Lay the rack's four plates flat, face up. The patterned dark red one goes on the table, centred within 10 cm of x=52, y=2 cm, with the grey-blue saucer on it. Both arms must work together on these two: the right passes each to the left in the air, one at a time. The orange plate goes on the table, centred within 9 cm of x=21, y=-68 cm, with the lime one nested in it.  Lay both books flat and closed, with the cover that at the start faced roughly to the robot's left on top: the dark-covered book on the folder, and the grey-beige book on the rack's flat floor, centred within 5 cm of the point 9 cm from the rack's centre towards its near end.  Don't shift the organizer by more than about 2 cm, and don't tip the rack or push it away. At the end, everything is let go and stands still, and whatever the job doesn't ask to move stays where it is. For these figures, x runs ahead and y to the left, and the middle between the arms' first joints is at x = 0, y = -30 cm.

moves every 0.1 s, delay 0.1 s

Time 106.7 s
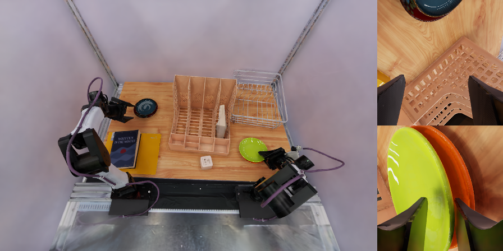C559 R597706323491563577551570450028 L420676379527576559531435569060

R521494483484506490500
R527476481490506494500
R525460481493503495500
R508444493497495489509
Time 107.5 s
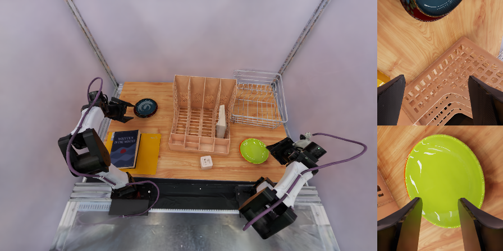C559 R596682325501566575574550455045 L420676379527576559531435569060

R458456525520500475509
R471454529528509479514
R479453535534514481509
R482449536538517481514
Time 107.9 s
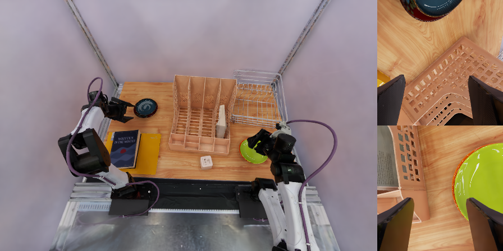C559 R574672331496549587590539482061 L420676379527576559531435569060

R482440538541518480509
R475434530541519477510
R468434523538519473505
R462442505530519469500
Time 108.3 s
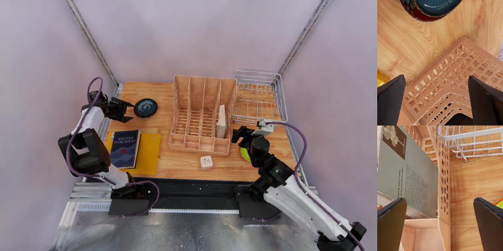C559 R557662339500519598598520496073 L420676379527576559531435569060

R461448490524520468500
R464459476516519475500
R468468469510517482500
R482472473506514497500
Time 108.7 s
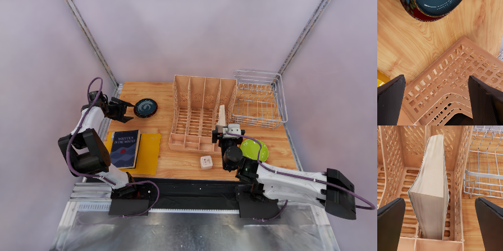C559 R539655337506498600599485494074 L420676379527576559531435569060

R492475480504512508500
R502478488502510513500
R509481495501509513500
R508486497500506509500
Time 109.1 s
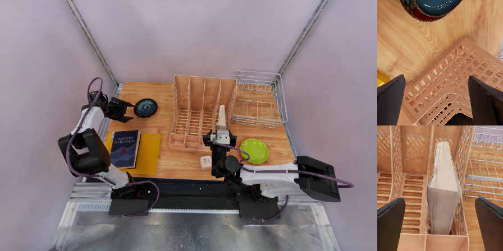C559 R536652333513495599598488487074 L420676379527576559531435569060

R505489497500504506500
R503492498499503503500
R502493498499503503500
R501495498
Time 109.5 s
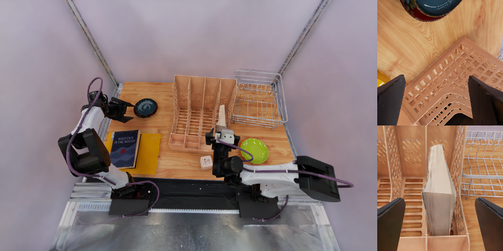C559 R537650333516495599598493484074 L420676379527576559531435569060

R500497498
hold
hold
hold
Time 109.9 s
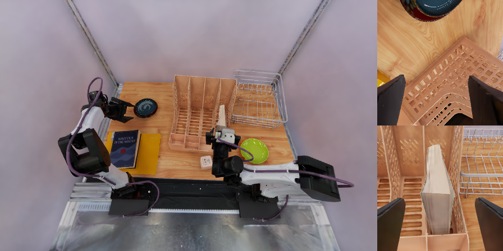C559 R537649332517496598598493483074 L420676379527576559531435569060

hold
R501510503500499499500
R502520506499499499500
R505543512497498498500
R509562518495497496500
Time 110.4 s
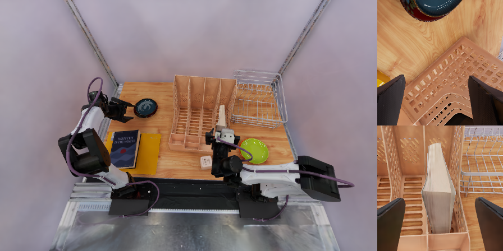C559 R537651333517497598598494483074 L420676379527576559531435569060

R509579522495497495500
R506586523495496496500
R503570530496495498500
R503547537499495503500
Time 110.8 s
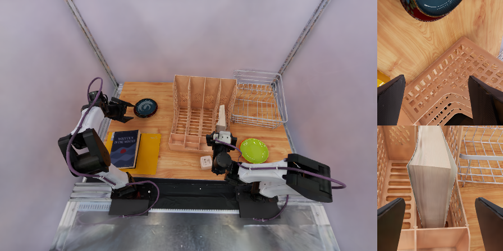C559 R540676340517501598597480483074 L420676379527576559531435569060

R503516539502496509500
R500504536503496511500
R496500527503495508500
R494497521503495507500
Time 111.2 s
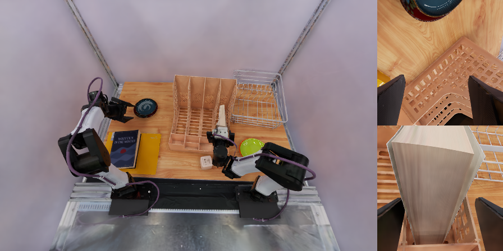C559 R543680351517502598597484483074 L420676379527576559531435569060

R495498513502496506500
R497500508501498504500
R498499504501498504500
R500500503501499504500
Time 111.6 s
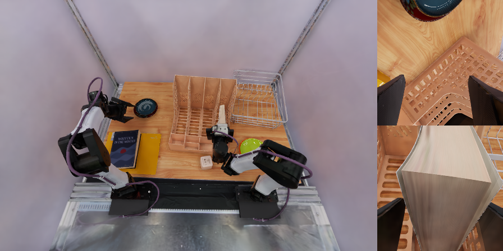C559 R541680353514502599598486486074 L420676379527576559531435569060

R501501502501500503500
R502501502501500503500
R502501502501500503460
R502501501500500502460
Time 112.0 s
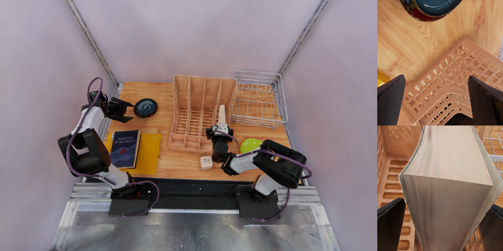C559 R541680354514501599598487486064 L420676379527576559531435569060

R501502500500500501460
R500502499500500500461
R501502499500500500462
R501502499500500500462
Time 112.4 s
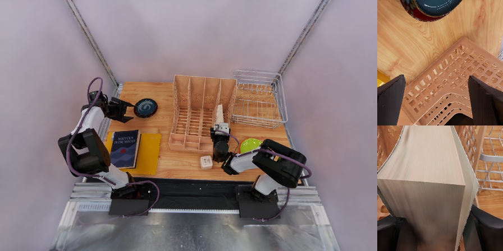C559 R542680354514501599598489486039 L420676379527576559531435569060

R502502499
R501502499
R501502499
R501502499
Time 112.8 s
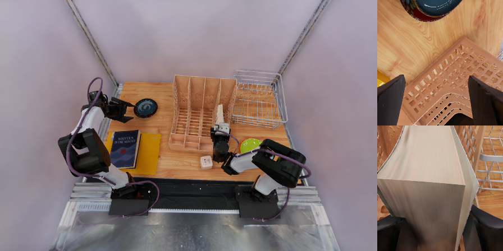C559 R542680354514501599598490486039 L420676379527576559531435569060

R501502499
R501502499
R503495499499500500490
R506488499499500501490
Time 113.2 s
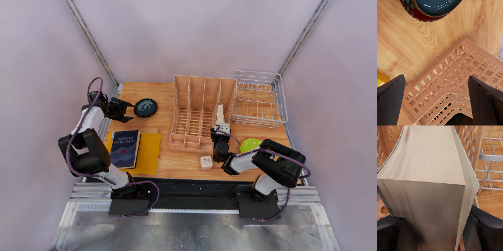C559 R542680354514500599598490486039 L420676379527576559531435569060

R510477498500499505490
R514467498501498508490
R511449499502498510490
R506436501503499509490
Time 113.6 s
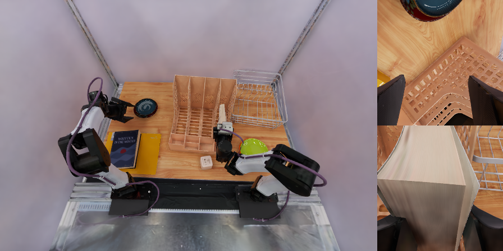C559 R546674353513503599599494488039 L420676379527576559531435569060

R500434501502499505490
R495431503502499503490
R496443503
R498454502
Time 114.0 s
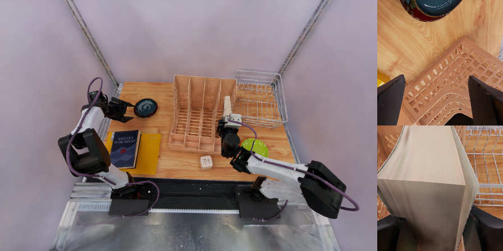C559 R546658353512502599599497488039 L420676379527576559531435569060

R500467501
R500473501502500503490
R500473501504501505490
R500470501506501507490
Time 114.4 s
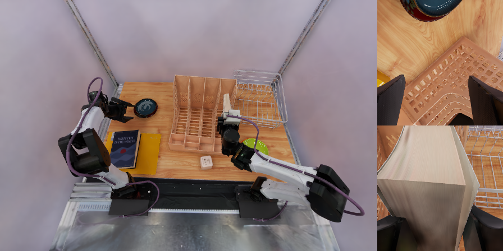C559 R546658353511507599599491490039 L420676379527576559531435569060

R499466502508501508490
R499465502508501509490
R500467502508501508490
R500476501506501506490
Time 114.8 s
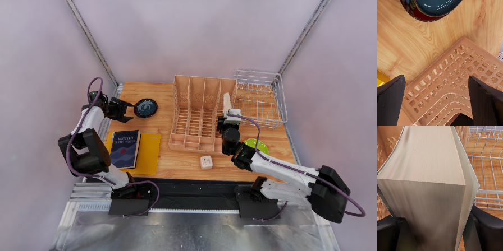C559 R546653353511504599599495489039 L420676379527576559531435569060

R501489501503501503490
hold
R501503501
R501503500
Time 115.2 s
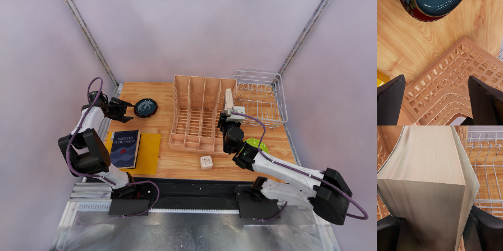C559 R546649354511501599599500489039 L420676379527576559531435569060

R500503500
R500503500
R500503501
R500503501
R500502500
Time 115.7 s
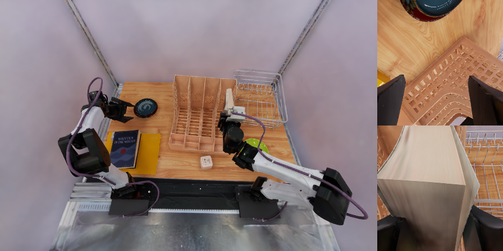C559 R546650354512501599599499488039 L420676379527576559531435569060

hold
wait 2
R499496490
R498491479
R499479459500501501490
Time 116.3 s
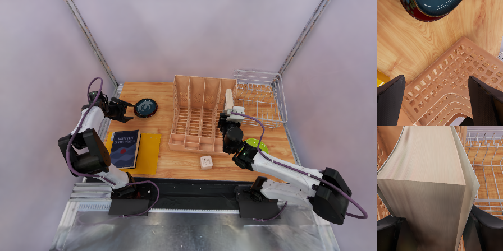C559 R545650352512502599599499488039 L420676379527576559531435569060

R501469444499501503490
R527464451497509511490
R554465465495516519490
R578481486491524522490
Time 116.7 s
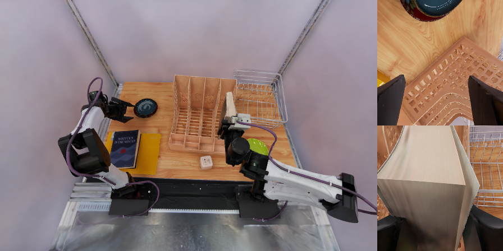C559 R546635338510501599599513490039 L420676379527576559531435569060

R588499495488527521490
R581518507485526520490
R568529513483522521490
R552532524482517526490
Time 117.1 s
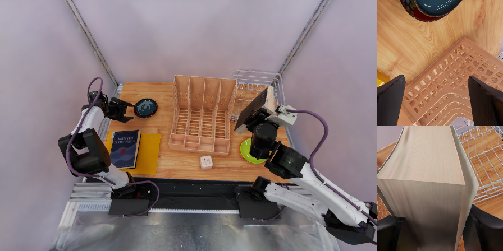C559 R576628339542511590583536457039 L420676379527576559531435569060

R539530533483513531490
R531525545487510536490
R528522552490507540490
R525518557494505542490
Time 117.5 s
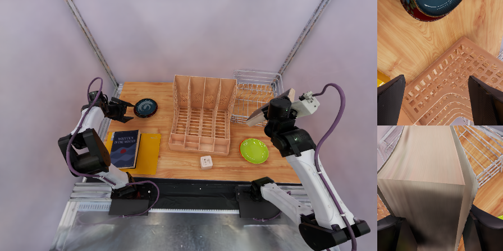C559 R594635351555536575559547434039 L420676379527576559531435569060

R525514560498504544490
R522511563501504544490
R520512565502504544490
R512519567501503545490
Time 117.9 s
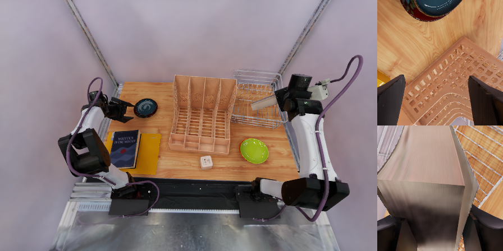C559 R608639371546558567531561427039 L420676379527576559531435569060

R508525567499504546490
R496531561497504544490
R485535554496504542490
R476533536495503534490
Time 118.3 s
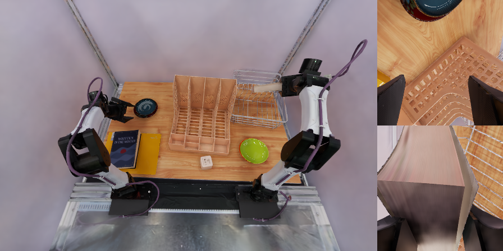C559 R615648393527572564503566425039 L420676379527576559531435569060

R472528522496502528490
R477514508497502519490
R480502501499501513490
R483495499500500509490
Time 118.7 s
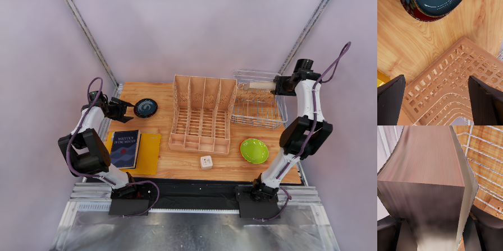C559 R612656399516578560490562422039 L420676379527576559531435569060

R484494499501499508490
R484496498500499507490
R484497498500499507490
R486497498500499506490
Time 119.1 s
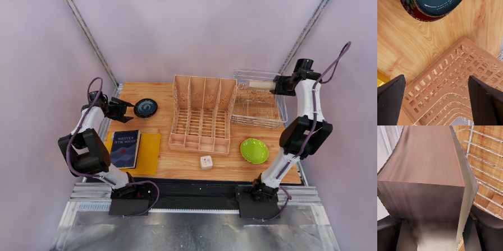C559 R611656399514579560488562422039 L420676379527576559531435569060

R490497498500499504490
R495496498
R499496498
R501496499
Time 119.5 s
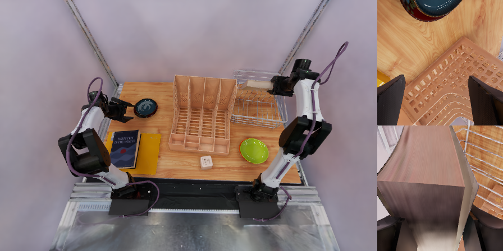C559 R608656399510580560486560422039 L420676379527576559531435569060

R502496500
R502495500
R502496500
R501497499
R501498499
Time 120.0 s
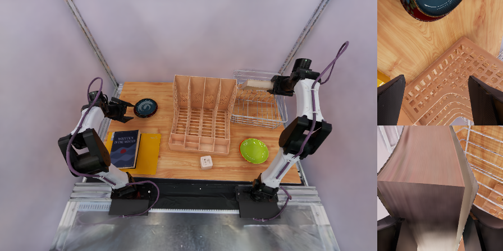C559 R608655399510579560486561422039 L420676379527576559531435569060

R501499499
R501499499
R501499499
R501499499
R501499499
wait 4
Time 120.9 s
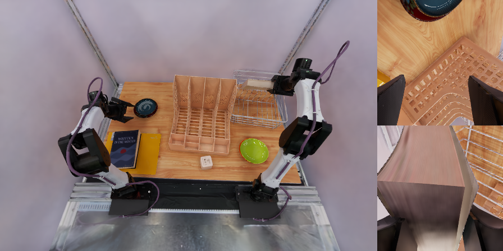C559 R608654399510579561486562423039 L420676379527576559531435569060

R501502500
R501503500
R502514502
R502525504
R502539505
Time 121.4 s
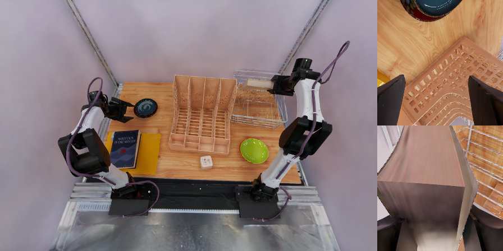C559 R608656399510579560486561422039 L420676379527576559531435569060

R503546506
R503546507
R503544508504500499490
R503537509505500498490
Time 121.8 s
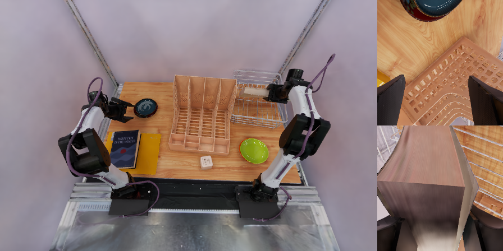C559 R607673398509582557485558420039 L420676379527576559531435569060

R503531509505500498490
R503520510505500498490
R503514510505500499490
R502514508503500499490
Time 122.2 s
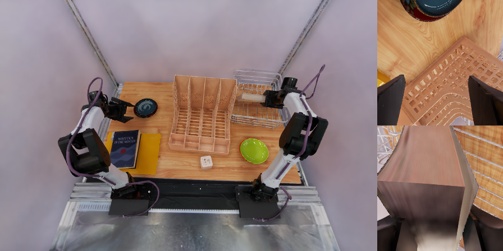C559 R608681399510580559485560422039 L420676379527576559531435569060

R501518505
R500521503
R500524502
R500521502
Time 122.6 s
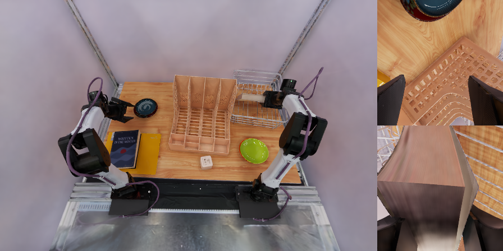C559 R608683399510578561486562423039 L420676379527576559531435569060

R500518503
R500521501495502499521
R499526498491504497521
R498532494486506495539
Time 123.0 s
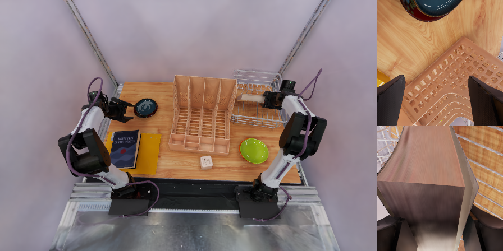C559 R608683400512578562486563424056 L420676379527576559531435569060

R497537489481507494522
R497540484477508494518
R498544479474508495505
R499546474472508494500
